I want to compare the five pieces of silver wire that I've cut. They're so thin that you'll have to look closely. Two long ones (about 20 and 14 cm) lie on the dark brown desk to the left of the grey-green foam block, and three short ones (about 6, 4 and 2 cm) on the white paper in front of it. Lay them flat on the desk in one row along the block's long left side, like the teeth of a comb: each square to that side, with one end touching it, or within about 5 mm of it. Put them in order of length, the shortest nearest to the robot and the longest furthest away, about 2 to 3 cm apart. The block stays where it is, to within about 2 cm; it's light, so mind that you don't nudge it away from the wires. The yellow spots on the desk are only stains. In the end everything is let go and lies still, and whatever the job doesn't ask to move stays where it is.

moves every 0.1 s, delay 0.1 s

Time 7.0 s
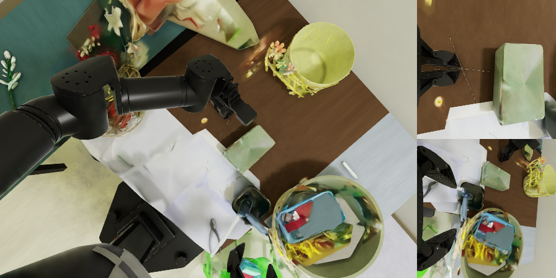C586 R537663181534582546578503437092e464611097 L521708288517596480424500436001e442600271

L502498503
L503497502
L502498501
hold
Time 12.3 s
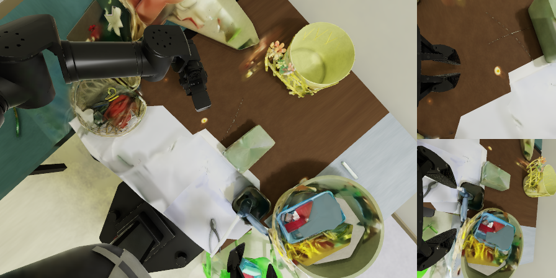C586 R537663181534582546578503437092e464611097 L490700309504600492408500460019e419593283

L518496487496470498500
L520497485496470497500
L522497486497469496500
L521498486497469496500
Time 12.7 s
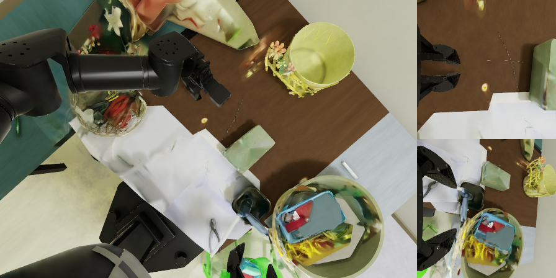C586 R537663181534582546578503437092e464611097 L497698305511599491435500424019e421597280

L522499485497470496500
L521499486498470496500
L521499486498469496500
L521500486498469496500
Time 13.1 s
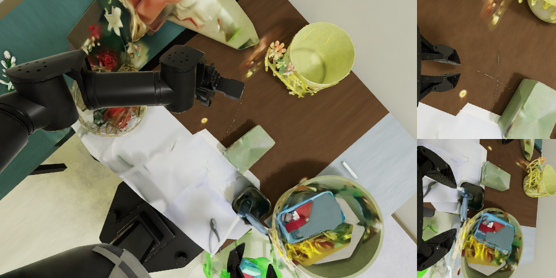C586 R537663181534582546578503437092e464611097 L505698301518598497475501403019e426604272

L522501486498469496500
L521502485498469496500
L520502485498469495500
L519503485498468495500
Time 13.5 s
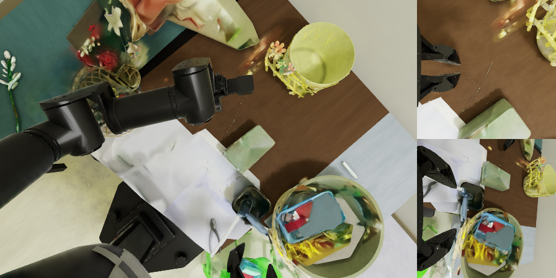C586 R537663181534582546578503437092e464611097 L514698297524597507519502402019e436611259

L518504485498467496500
L518505484498468496500
L518506483498468496500
L514506490501466497500
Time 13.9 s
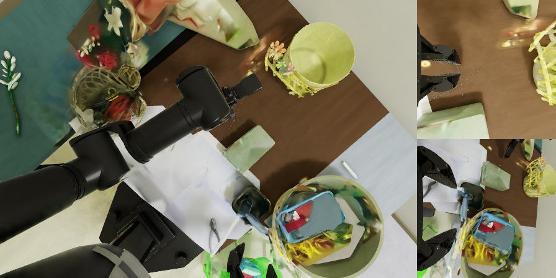C586 R537663181534582546578503437092e464611097 L522699292524596517556500417019e445615245

L513506491502461498500
L511508487501457499500
L506512486499461500500
L503517484499469502500
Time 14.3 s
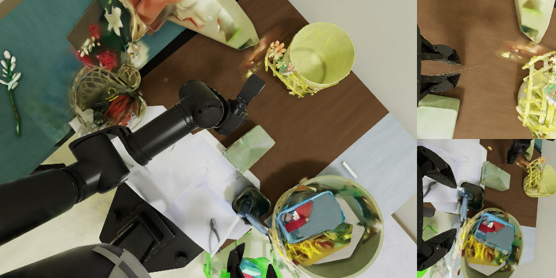C586 R537663181534582546578503437092e464611097 L529700291518594530588498452019e445616243

L500513490500487502500
L500504497
hold
hold
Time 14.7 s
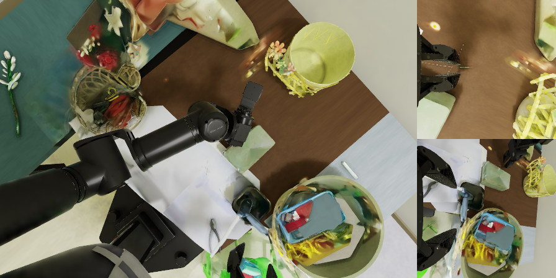C586 R537663181534582546578503437092e464611097 L529703288513594532592500462019e446615243

hold
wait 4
L500504503
L500507505
L499507507
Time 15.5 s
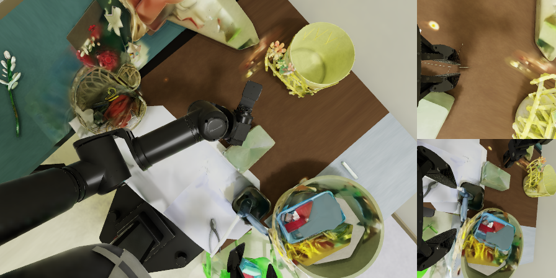C586 R537663181534582546578503437092e464611097 L529705289514594531592499462019e446615244

L499506507e500494515
L499503504e498495516
L496505505502502502500
L499507501
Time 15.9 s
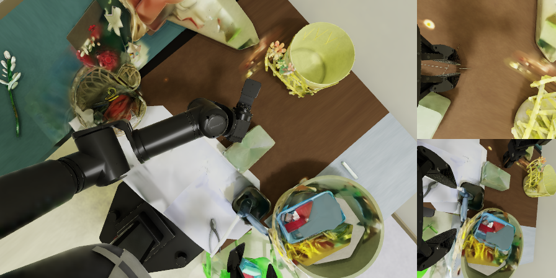C586 R537663181534582546578503437092e464611097 L529707290514594531592499462019e446614247

L499506501
L499505501
L500502500e501497506
Le500497506
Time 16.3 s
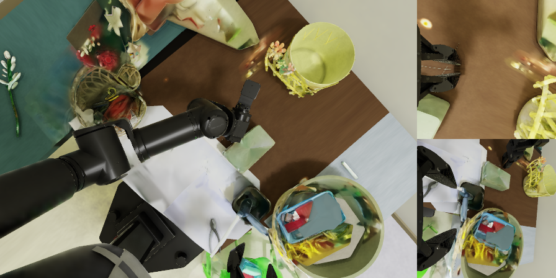C586 R537663181534582546578503437092e464611097 L529709290514594531592499462019e447613248

L499500502
hold
hold
hold
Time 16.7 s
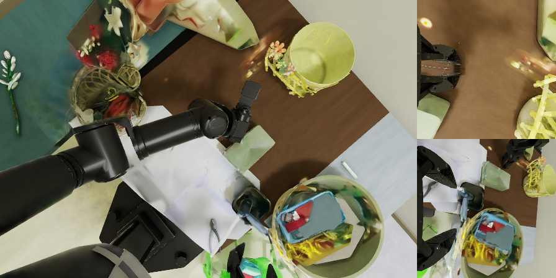C586 R537663181534582546578503437092e464611097 L529709291514594532592500461019e447613249

hold
L500501500
hold
L500501499500500500481
L500501499500500500481
L500501499500500500487
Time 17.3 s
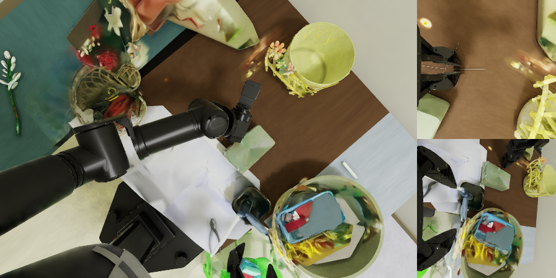C586 R537663181534582546578503437092e464611097 L529709291513594532592500461002e447612250

hold
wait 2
L500493499499507500498
L499486499499514500498
L499486504501523500498e482494528
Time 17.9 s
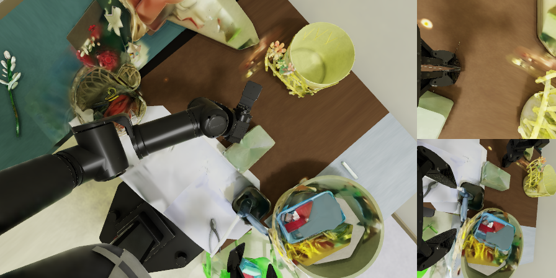C586 R537663181534582546578503437092e464611097 L529706290516594529588499452002e445612253

L499491503501530500498e484488533
L497494506502533500498
L498494506502532500498
L498496505502532500498
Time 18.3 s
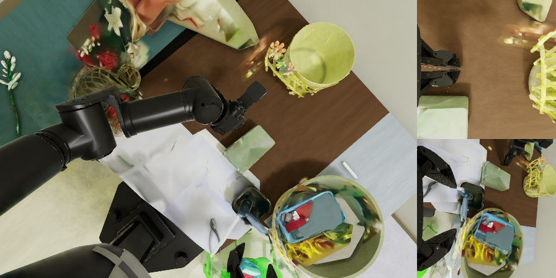C586 R537663181534582546578503437092e464611097 L529704289528594518558498419002e441607263

L499496504502532500498
L497497504502532501498
L497498503502533501498
L497500503502533501498
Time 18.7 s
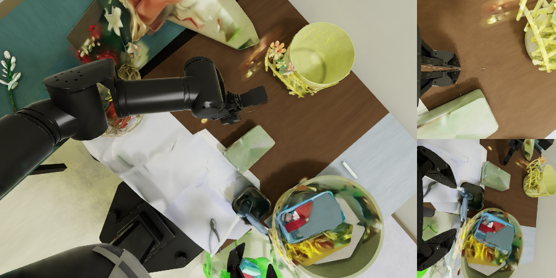C586 R537663181534582546578503437092e464611097 L529704288535594503515498401002e440600272

L496501503502532500498
L495502504502531500498
L494504505502532501498
L495504504502532501498
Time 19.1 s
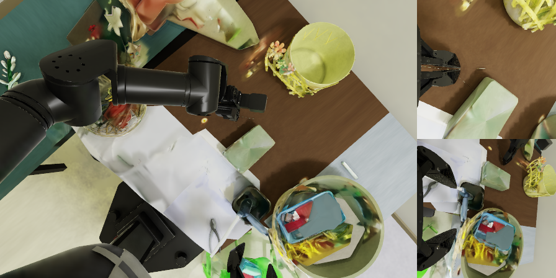C586 R537663181534582546578503437092e464611097 L529704287533593487467499405002e443594276

L496504503502532501498
L497506502501529501498
L498508503501526500498
L499506504501514500498
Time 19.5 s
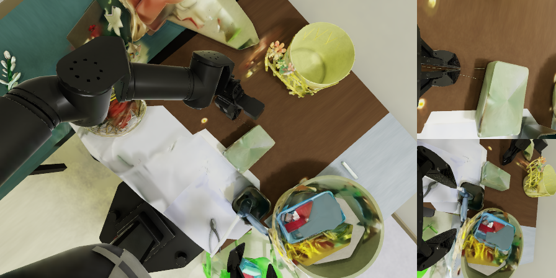C586 R537663181534582546578503437092e464611097 L528706287525593475430500429002e448592274

L499503505501503501498
L500500502
hold
hold
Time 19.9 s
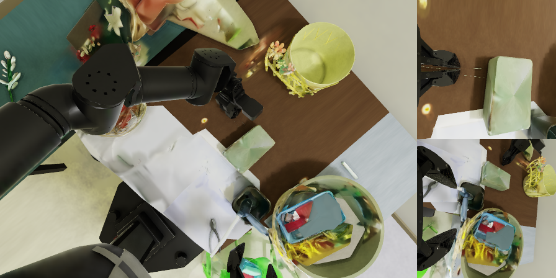C586 R537663181534582546578503437092e464611097 L527707288524594475428499431002e451593272

hold
L500499502
hold
hold
hold
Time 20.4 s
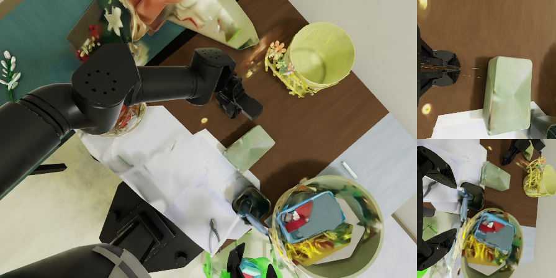C586 R537663181534582546578503437092e464611097 L527707288524594475428499430002e452593271

hold
L502502498500501500499
L504503497500502500499
L504504494500503500499
L501504495
L499503497
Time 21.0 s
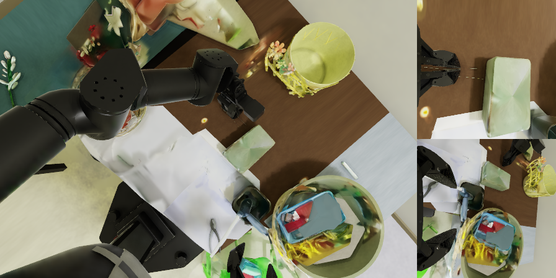C586 R537663181534582546578503437092e464611097 L529708288524594475426500432002e454594269

L499502498
L499502497
L499502497
L499501497
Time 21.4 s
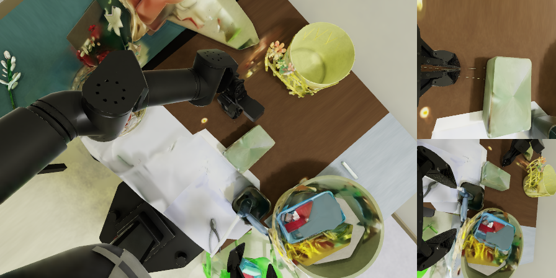C586 R537663181534582546578503437092e464611097 L529708288523594475426500432002e455594268

L500501498
hold
hold
hold
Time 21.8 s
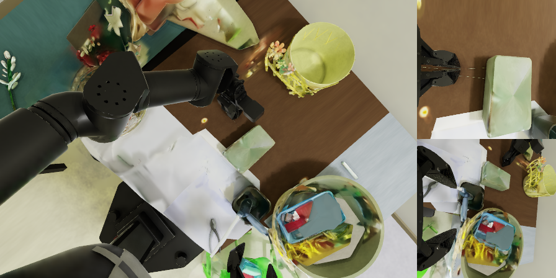C586 R537663181534582546578503437092e464611097 L529708287523594475426500433002e455594268

hold
L501500498
L501501498
hold
hold
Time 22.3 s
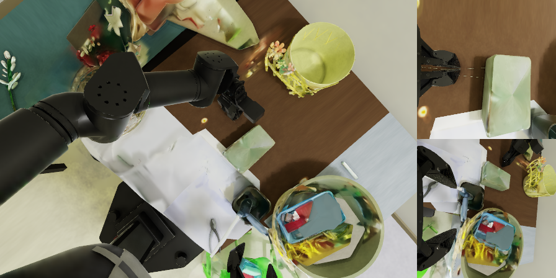C586 R537663181534582546578503437092e464611097 L529709287523594474426500433002e455594268

hold
hold
L500500500500500500514
L500500500500500500510
L500500500500500500507
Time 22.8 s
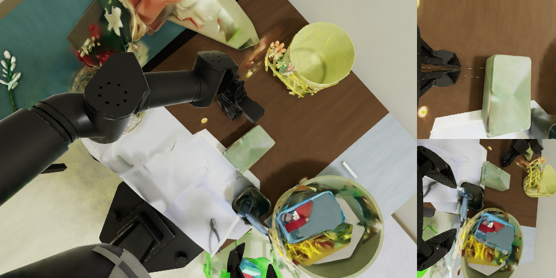C586 R537663181534582546578503437092e464611097 L529709287523594474426500433009e455594267

hold
hold
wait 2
L494494493500498500500
L488488486500495499500
